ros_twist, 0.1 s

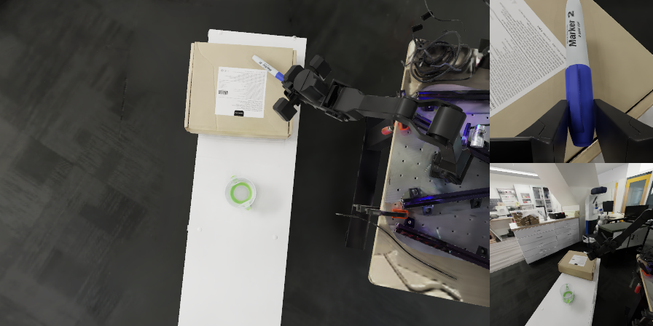R 452 -159 143, 59 -34 -74, -50 -87 0, 13. Camera 508 179 1530, 1 -7 -100, -98 -17 0

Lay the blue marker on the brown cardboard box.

twist: {linear: {x: 0.008, y: 0.019, z: 0.008}, angular: {x: 0.04, y: -0.01, z: 0.02}}
gripper: {position: 0.000}
